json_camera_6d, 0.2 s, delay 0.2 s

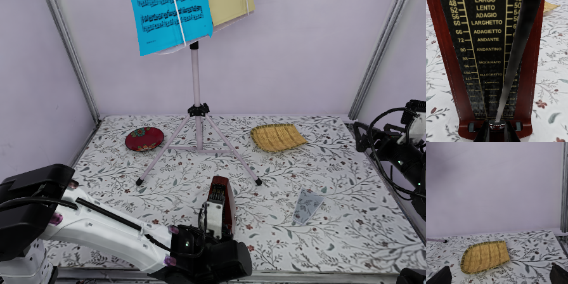R 407 -36 626, -16 -65 75, 97 4 24, 91. L 9 207 629, 21 -22 95, 97 15 -18, 15. Camera 653, -1 -76 -65
{"right": {"position": [0.407, -0.036, 0.626], "rotation": [0.181, -0.761, -0.623, 0.971, 0.038, 0.236], "gripper": 0.091}, "left": {"position": [0.009, 0.207, 0.629], "rotation": [0.102, -0.963, -0.249, 0.972, 0.150, -0.183], "gripper": 0.015}}

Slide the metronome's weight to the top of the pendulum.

{"right": {"position": [0.407, -0.037, 0.626], "rotation": [0.181, -0.761, -0.623, 0.971, 0.039, 0.235], "gripper": 0.091}, "left": {"position": [0.009, 0.153, 0.597], "rotation": [0.095, -0.981, -0.169, 0.973, 0.127, -0.194], "gripper": 0.012}}
